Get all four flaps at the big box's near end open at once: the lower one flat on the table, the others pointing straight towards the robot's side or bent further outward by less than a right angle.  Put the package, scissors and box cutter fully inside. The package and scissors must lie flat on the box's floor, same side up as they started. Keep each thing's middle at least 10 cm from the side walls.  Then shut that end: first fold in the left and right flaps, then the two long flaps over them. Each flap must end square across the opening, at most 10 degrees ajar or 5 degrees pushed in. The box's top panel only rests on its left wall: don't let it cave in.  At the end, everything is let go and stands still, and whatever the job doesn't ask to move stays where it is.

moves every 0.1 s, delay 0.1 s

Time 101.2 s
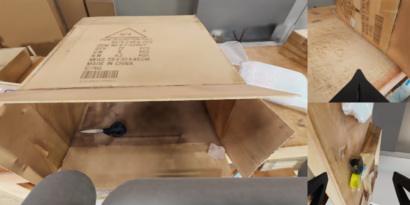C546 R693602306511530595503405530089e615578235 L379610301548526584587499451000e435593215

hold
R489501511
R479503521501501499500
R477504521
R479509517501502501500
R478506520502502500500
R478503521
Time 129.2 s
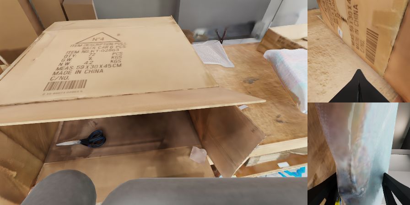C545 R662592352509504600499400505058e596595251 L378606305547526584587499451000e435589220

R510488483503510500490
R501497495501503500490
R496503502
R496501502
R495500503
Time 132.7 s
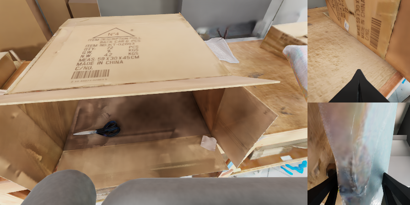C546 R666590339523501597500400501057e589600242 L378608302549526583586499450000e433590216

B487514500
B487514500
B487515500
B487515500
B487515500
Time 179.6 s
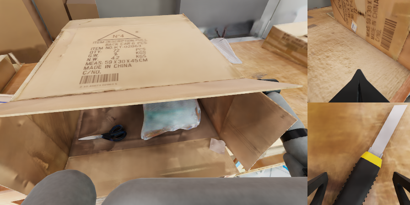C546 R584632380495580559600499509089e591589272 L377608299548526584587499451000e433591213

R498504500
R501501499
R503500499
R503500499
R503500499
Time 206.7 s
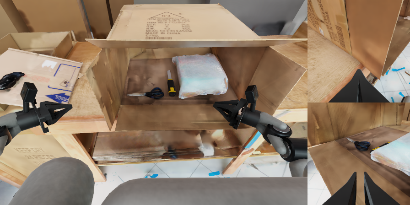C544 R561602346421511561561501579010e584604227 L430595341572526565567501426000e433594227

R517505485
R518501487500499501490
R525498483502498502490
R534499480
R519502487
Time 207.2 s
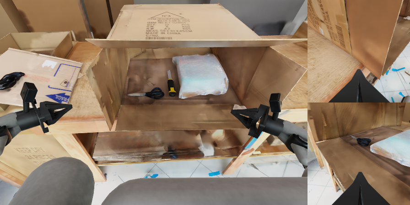C544 R572603338419509558559501581000e585602222 L430595341572526565567501426000e433594227

R520499489
R527496486
R536497484501502501500
R520499490
R521498490
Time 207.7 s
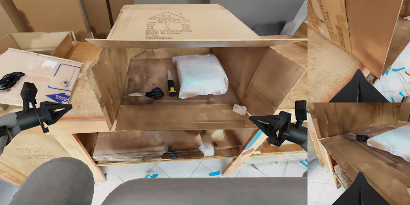C544 R585603331420509559560502580000e586600219 L430595341572526565567501426000e433594227

R528495487502500500500
R537496485
R535496491501502500500
R537494497500502499500
R533492501500502498500e521488506
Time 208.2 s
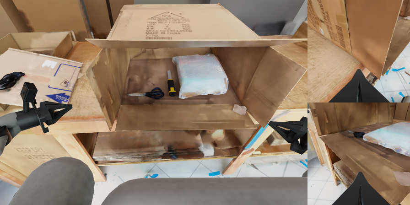C544 R599603326421509560561502580000e588599219 L430595341572526565567501426000e433594227

R531488508500502497500e526485508
R532490513499502496500
R536491516498503496500
R534488518499503496500
R533488519498502496500e527480518
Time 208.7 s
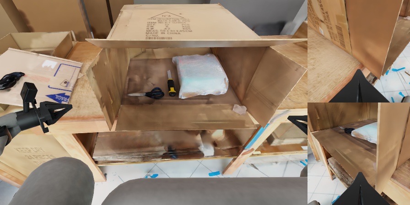C544 R616599331424515563564500577000e600592226 L430595341572526565567501426000e433594227

R531491518497502496500e527478516
R520493513499502497500
R515493511500501498500
R516495510499502499500
R516497509e513485508
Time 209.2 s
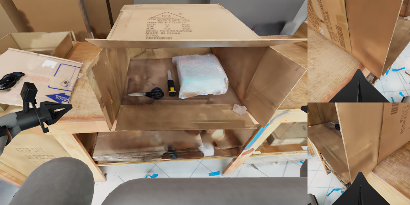C544 R627596337426521564566500575000e608586232 L430595341572526565567501426000e433594227

R512494509500501498500e513485506
R510497507
R509498505500501499500
R507499504
R507497505500501499500
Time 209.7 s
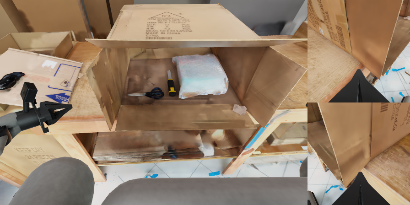C544 R632595340428525565567500574000e612580235 L430595341572526565567501426000e433594227

R507497505e507490503
R506498505e508489503
R504499503
R502501501
hold
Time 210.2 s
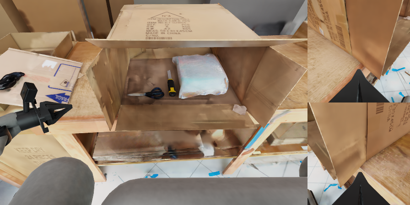C544 R635593342428526564566499575000e615577237 L430595341572526565567501426000e433594227

hold
hold
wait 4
R487503504 L513503505
R473507509 L527506509
R471507507 L529506508
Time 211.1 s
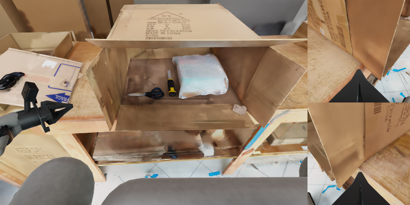C544 R633594343429525566568498574000e614578236 L433595342571526565567501426000e433594227

R473509507 L526505508
R471509509 L529508510
R472510507 L529506508
R473508503 L526504507
R470506502 L529505508500498500500
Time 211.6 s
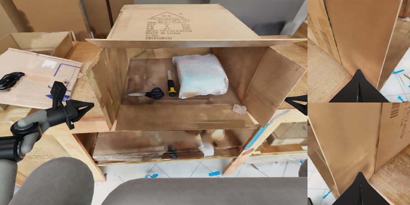C544 R619597348428524566567498574000e612581234 L447598346572526564567501425000e435595227

R470505500 L530504506
R473504499498501499500 L527500504500498499500
R469503498498503499500 L531500504500496500500
R468502496 L535499502500497499500e501500497
R471501501500503498500 L530499506500496499500e498499502
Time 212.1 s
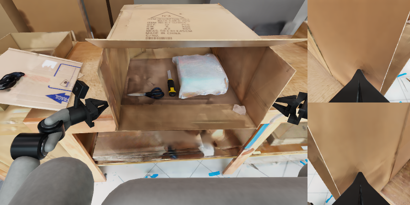C544 R601598348429524566568500573000e609584229 L464599349569526568570501429000e437597228

R470500507500505498500 L531501511500495500500
R470500506500504499500 L532499510500496500500
R472502511499504499500 L526495516501495501500
R472502516499505499500 L526497522501494500500
R472500516499504499500 L524495521501495500500e496499524
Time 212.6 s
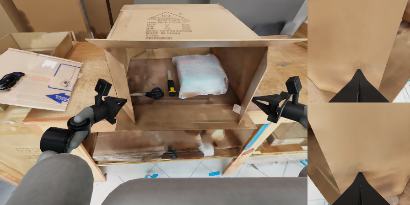C544 R589599352436524572575501566000e608586228 L477601355563527573575500434000e437598232

R477495520501504498500 L518494525501495500500e495498528
R478497526501505498500 L517497530501494501500
R480496524500504498500 L515499528500495500500
R484494527501504498500 L509496528501495500500
R487494532501505498500 L507496530501494500500
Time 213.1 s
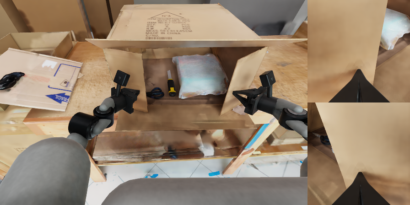C544 R577599364442525578580501559000e608586237 L487600368557526578581500441000e437599246

R491496526501504498500 L505497523500495500500
R498495522501504498500 L503496519500497499500e500496519
R498497522501504498500 L502498519501497500500e499495518
R498498521500503499500 L502498516
R500496519500503499500 L502497511
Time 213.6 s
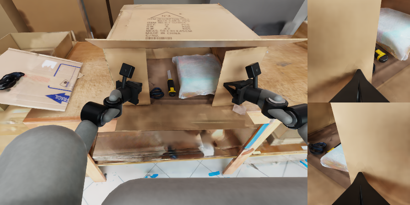C544 R573599375447525581584501554000e608587247 L489600377552527581584501446000e439598255

R502496512 L500497501
R501498505 L499496492501500499500
R505502491501499499500 L496495477502502498500
R508505480502498499500 L492495467503503497500
R510508473502497500500 L493498462503504498500
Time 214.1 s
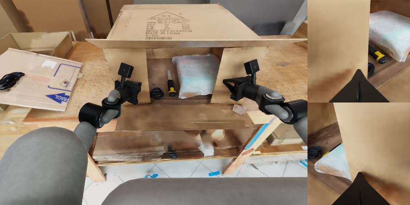C544 R576599375449523583585499553000e607587247 L487597372553523582584501445000e437598250

R502505481 L498502474501503498500e487493476
R502507478501497501500 L493497477503504497500e485490477
R502506471504496502500 L485489475506506497500
R504511465504496502500 L482490468506507497500
R501513475501497502500 L493498477502505497500
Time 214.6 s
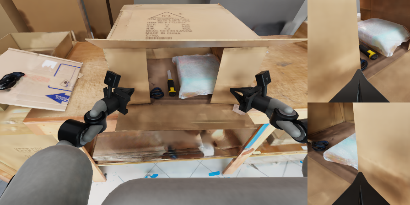C544 R578602365445518581583499556000e606589236 L481594360560514579580502440000e433596237

R497511478503497502500 L491495479503505497500
R494511475507497503500 L487488476506508495500
R495519468506497504500 L479487472507507495500e501493470
R496517477503498502500e492503481 L488495480503505495500e499493480
R497516479504498502500 L485496481503505496500
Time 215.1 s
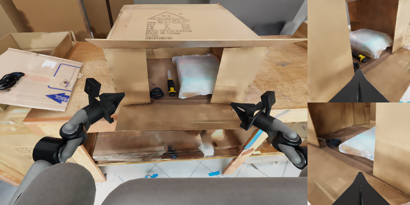C544 R576608352441508580580500560000e601592224 L474589348568503573573503432000e434594224

R494516476506497502500 L483490476505507495500
R492524469505496503500 L476488473506506494500
R494521477502497503500 L484495482503504495500
R495519483503499502500 L483494482504504495500
R493520484505499502500 L480488476506506494500
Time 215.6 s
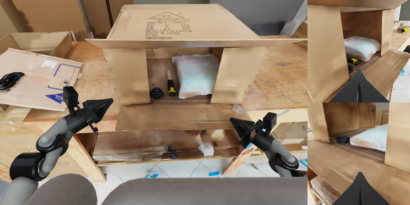C544 R574616341438498578578499562000e596594217 L468585338576493564565503424000e436593216

R492527480504498503500 L474486473506505493500
R495519486 L483494482503503495500e517507492
R494521492502500500500 L485491483504504496500e517509496
R492528493503501501500 L482486479505505495500
R491536493502502502500 L478483478505505494500
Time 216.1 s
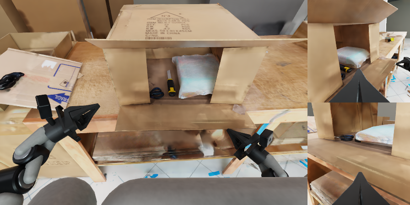C544 R572629335439489578579499561000e589598218 L458578326582479554556505417000e442595212

R492534496502503501500 L489483485502504497500
R491532501503503501500 L497483492499502500500e509506502
R491532502503503501500 L502480495498502502500e509507506
R493520502 L503484497
R495505502 L510482505499500504500
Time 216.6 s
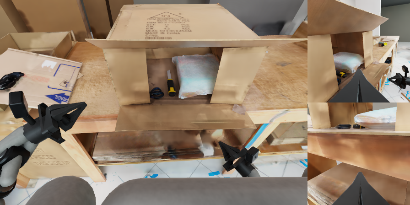C544 R569647332446486583583502555000e581604223 L455570321584479550552505415000e443595212

R498496503 L518478511496499506500
R498497502 L522471514495499509500
R498498500 L524473515495499509500e470483513
R498498500 L524474516494499509500e453462507
R499498500 L526476515493500510500
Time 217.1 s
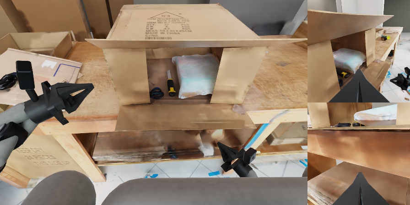C544 R568646333445486582583501556000e579605224 L464557328584493554555504416000e435590217

R499498500 L520489509494501507500
L519489509495500507500
L520482513494498507500
Re505498501 L525475516494499510500
Re506498501 L518484510496500507500
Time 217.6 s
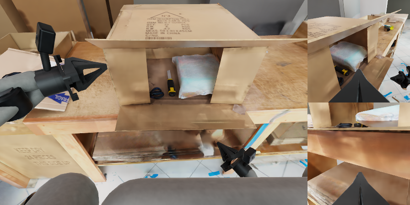C544 R568646333444486581582500557000e580605224 L473550334583508556556501417000e420575224

L517482510496500507500
L519480513494498507500
L524473515495499509500
L515481511496499507500e486459525
L512487509496499506500e491462519
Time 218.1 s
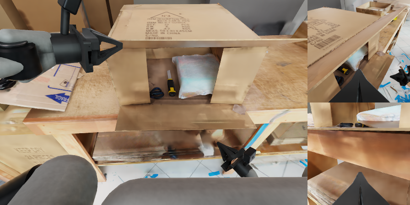C544 R568646333443486581582499557000e581605225 L483540340580523555557502418000e411560241

L511490509496499505500
L512490508496499504500
L508490507497499503500
L506493506497499503500
L505494505498499503500
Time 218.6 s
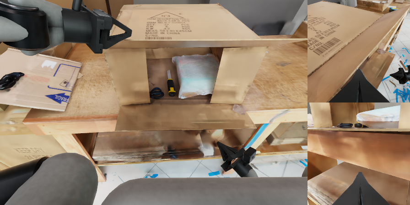C544 R568645333443485581582500557000e581605225 L489534343577533555558501418000e408545249

L504494504
L504495504498499502500
L503495504497499501500
L504494504498500502500
L502497503
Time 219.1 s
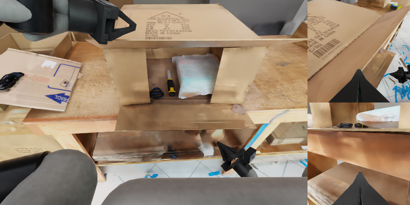C544 R568645333443485581582500557000e581605225 L491532345576536554558501419000e408539253

L500499502
hold
hold
hold
hold
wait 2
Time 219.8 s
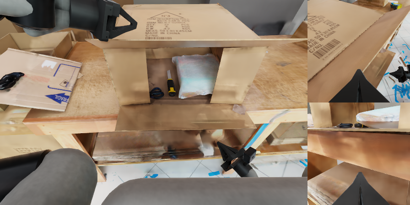C544 R568645333443485581582500557000e581605225 L491531345575537554558501419000e408538254

hold
R492496512
R483491524
R482492523
R482488524
R482491526
R482492521
